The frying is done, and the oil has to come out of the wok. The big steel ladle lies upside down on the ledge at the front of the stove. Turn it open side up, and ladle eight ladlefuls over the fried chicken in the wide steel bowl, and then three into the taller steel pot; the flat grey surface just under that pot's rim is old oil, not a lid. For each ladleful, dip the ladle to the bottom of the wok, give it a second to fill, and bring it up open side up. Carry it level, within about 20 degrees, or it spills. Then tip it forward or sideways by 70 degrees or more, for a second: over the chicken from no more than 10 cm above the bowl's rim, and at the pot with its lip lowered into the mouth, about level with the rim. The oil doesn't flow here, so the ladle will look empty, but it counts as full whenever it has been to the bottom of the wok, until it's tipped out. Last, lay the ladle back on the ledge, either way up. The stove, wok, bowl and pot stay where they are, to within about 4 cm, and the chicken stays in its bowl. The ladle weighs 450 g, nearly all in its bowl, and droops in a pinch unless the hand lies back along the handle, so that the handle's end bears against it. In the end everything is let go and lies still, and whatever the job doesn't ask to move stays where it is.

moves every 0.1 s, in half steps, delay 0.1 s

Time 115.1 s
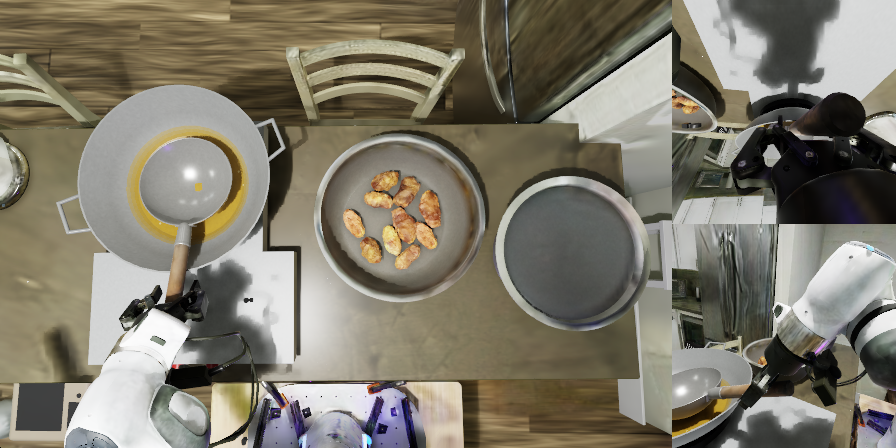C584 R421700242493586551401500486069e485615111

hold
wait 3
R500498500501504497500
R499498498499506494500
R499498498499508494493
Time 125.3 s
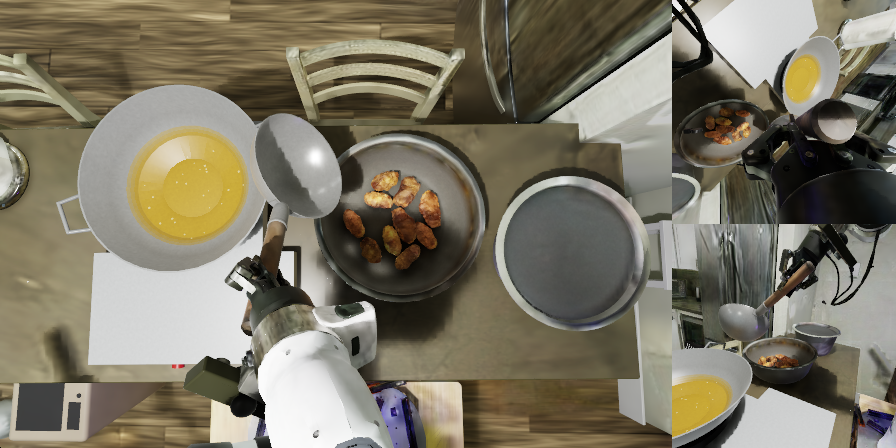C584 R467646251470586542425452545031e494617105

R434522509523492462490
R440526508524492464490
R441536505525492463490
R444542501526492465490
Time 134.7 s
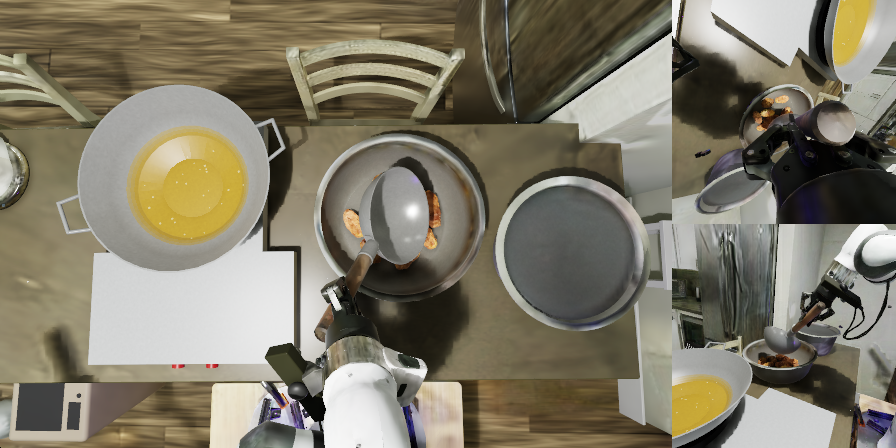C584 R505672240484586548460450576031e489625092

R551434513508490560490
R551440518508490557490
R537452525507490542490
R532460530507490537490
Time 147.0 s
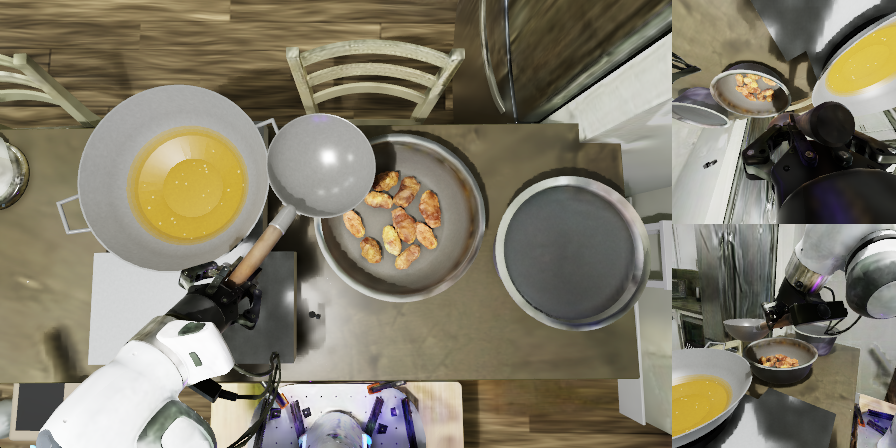C584 R467673251536578551418501557031e476622101

R564538499509528504490
R553548501511526508490
R544552505513522511490
R544538505515520524490
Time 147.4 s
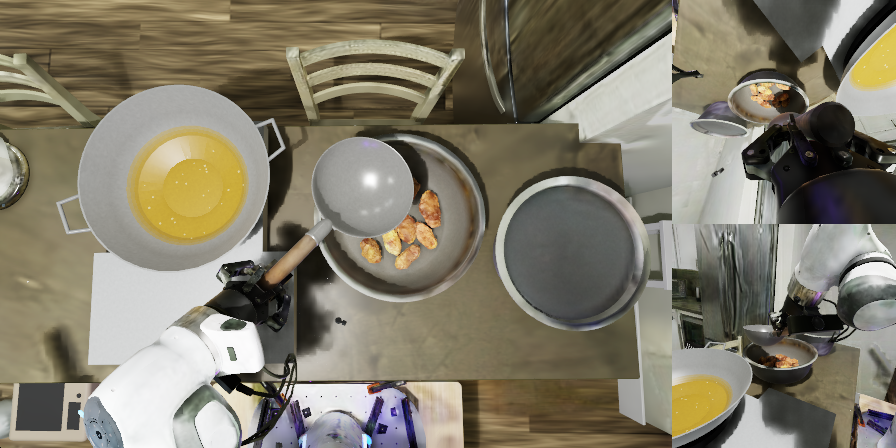C584 R477683248542580544430498571031e474622101

R546522504517516534490
R549486498516510546490
R551458493515504553490
R547438490516494558490
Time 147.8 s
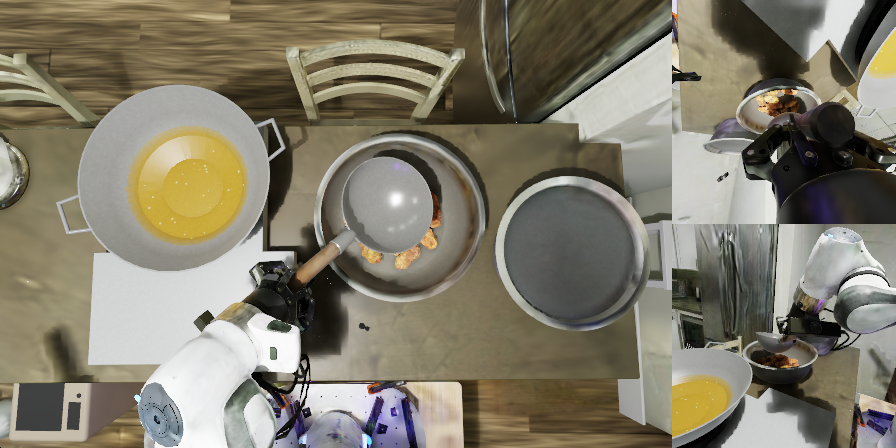C584 R487686247533585541440485579031e476623100

R541430487515490560490
R537428489515486560490
R535430490512486559490
R536434491510488560490
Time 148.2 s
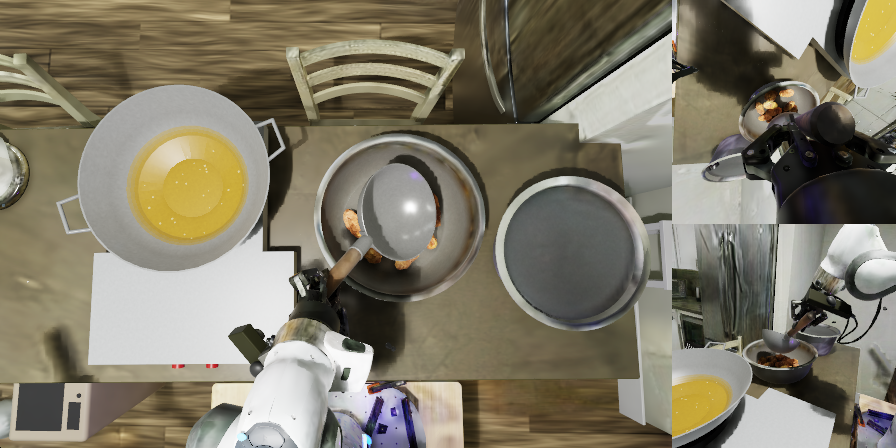C584 R498677244508589545448465578031e484624095

R535432497510488560490
R536430503510488560490
R539428508513488561490
R543430513513488561490
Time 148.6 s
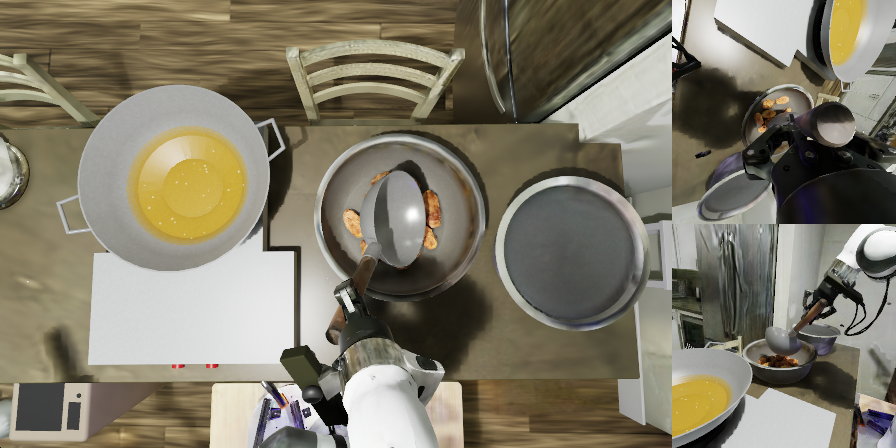C584 R507671240482586547461450577031e493624092

R544436517511490558490
R531448524511490544490
R528456530510490538490
R523462533509492534490
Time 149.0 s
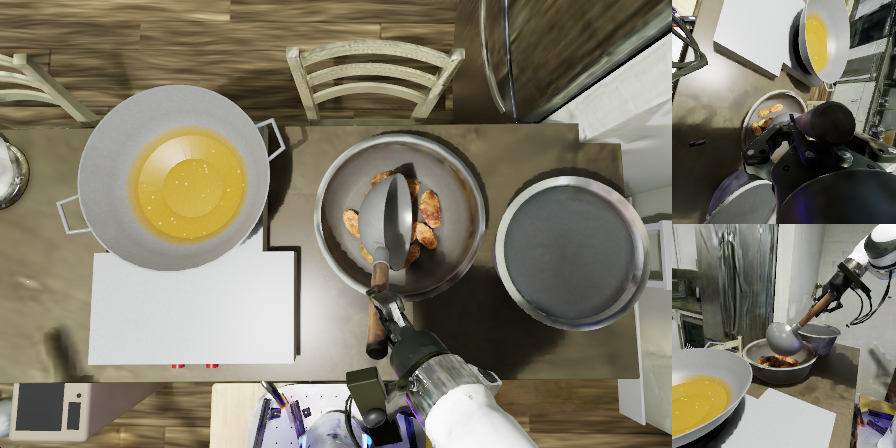C584 R515666238461578549475440576031e500624092

R520464532509492534490
R520464532509492529490
R516466533509492525490
R511468533510492522490
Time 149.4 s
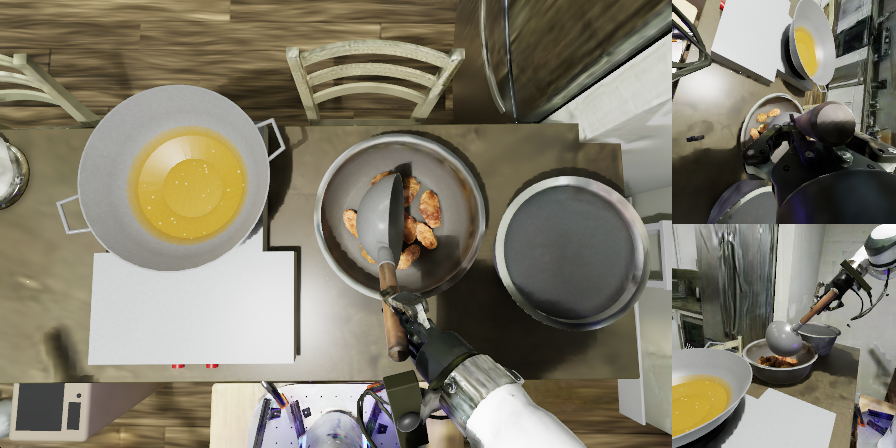C584 R519664238453573549481437575031e503623094

R509470534509494520490
R510470531509494520490
R510472531509494520490
R510472531511494519490
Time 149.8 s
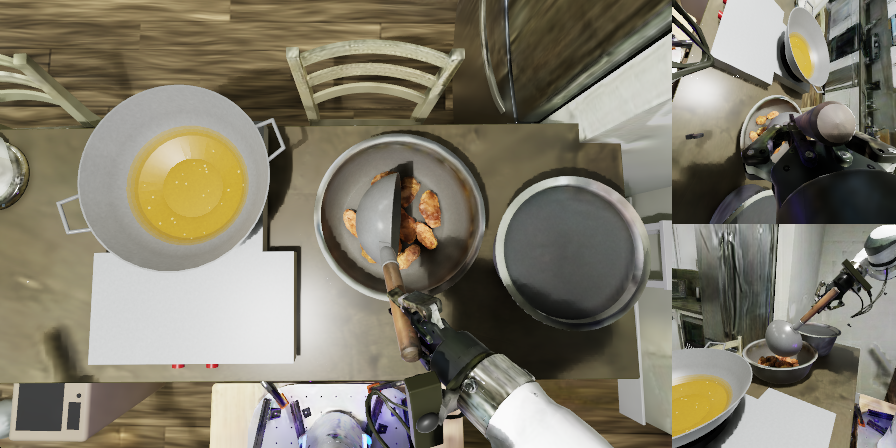C584 R521663238448570549485436575031e505622095

R506472531511494517490
R501474531509494513490
R497474531510494510490
R495476532509494509490
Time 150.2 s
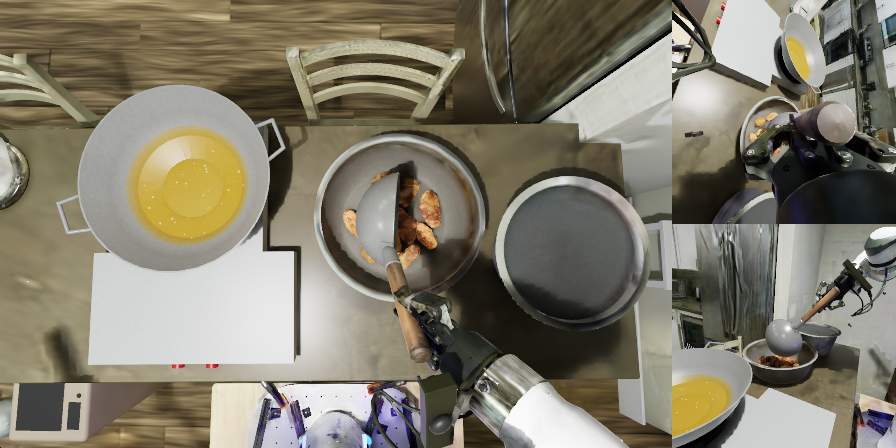C584 R523663238445568549488435575031e506622096

R495476532509494509490
R494476531509494509490
R497480527508496507490
R499488519505498504490
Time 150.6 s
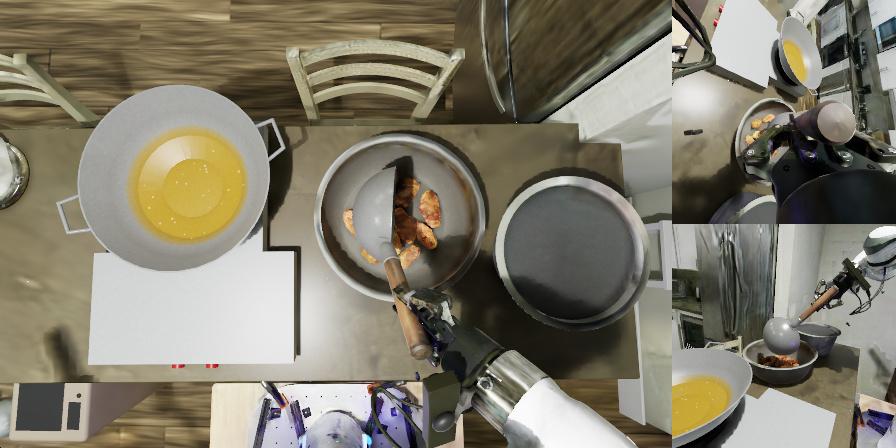C584 R522661240442564550488432573031e508621098

R501494511
R502498504
hold
hold
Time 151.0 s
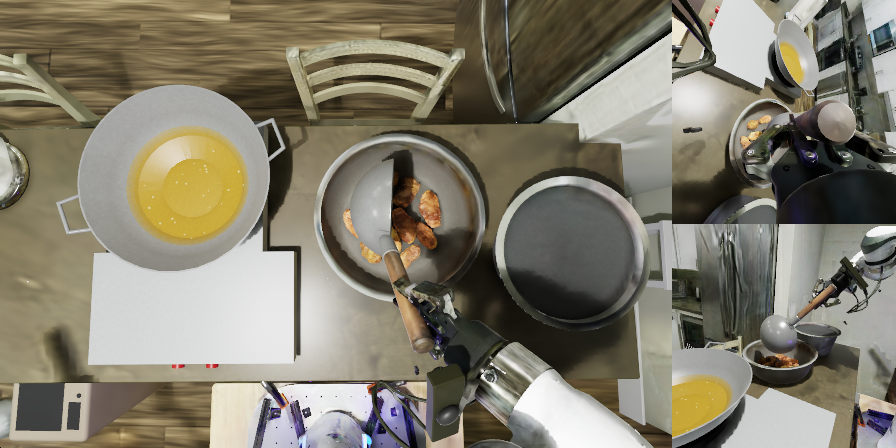C584 R522660242442564550488432572031e509620100

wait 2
R486496503502498495490
R472494511501496490490
R445486521503492480490
R426480532502488471490
R422478536503488469490
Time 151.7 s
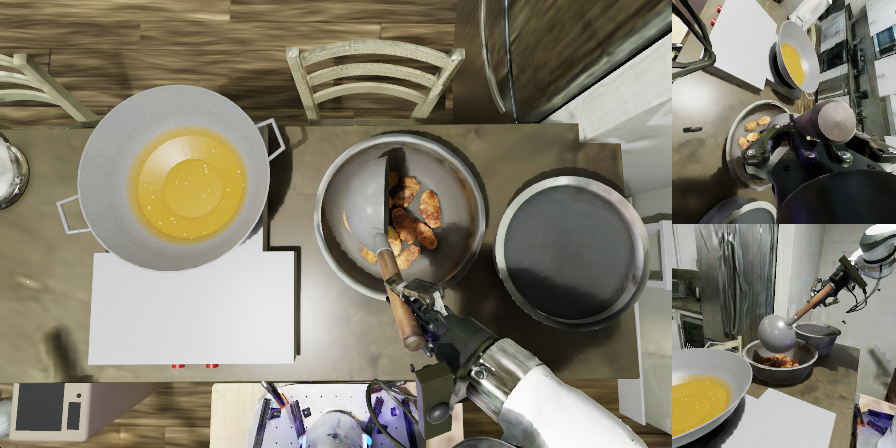C584 R516658244443566548481432571031e508620100

R424474532503490464490
R431472531503492464490
R436466528502492462490
R439460527504492461490
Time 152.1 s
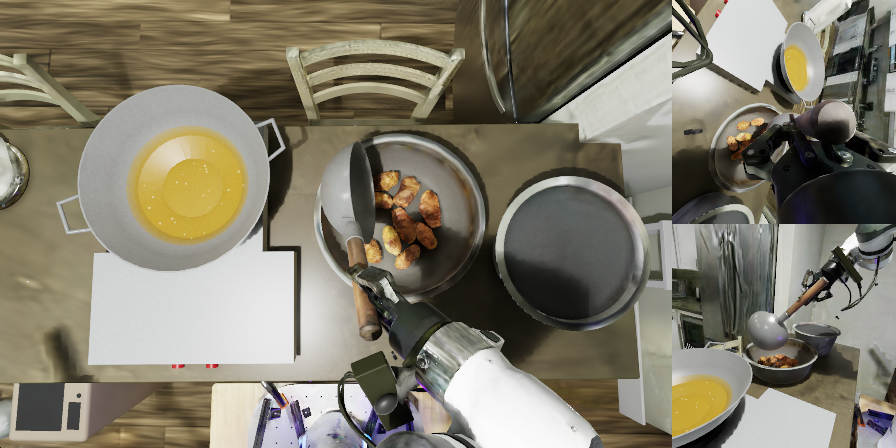C584 R501652248450574545462435566031e506619101

R438456525506492460490
R439456527507490462490
R437466526508490461490
R433476528509490458490
